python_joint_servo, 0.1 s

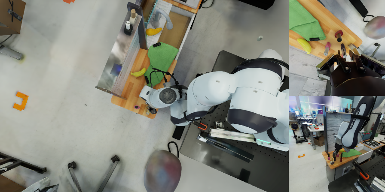R joints -2 58 9 -113 -24 183 -12, 578 133 71, 19 16 -97, -63 78 0, 39. Camera 584 162 1259, 2 -5 -100, -91 -42 0
arm.servo_j([-0.040, 1.015, 0.156, -1.977, -0.420, 3.196, -0.217])
arm.gripper.move(0.039)

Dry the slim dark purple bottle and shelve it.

arm.servo_j([-0.040, 1.015, 0.156, -1.977, -0.421, 3.196, -0.216])
arm.gripper.move(0.035)
